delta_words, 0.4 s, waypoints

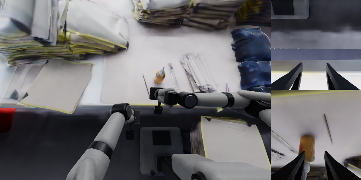R 131 614 211, 3 90 43, -100 -1 8, 33. L -24 664 60, 0 100 -2, -100 0 1, 40. Camera 754, 0 94 35, 100 0 0

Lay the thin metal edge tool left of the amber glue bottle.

R right 3 near 2 tipright 1 open 1 L right 0 close 1
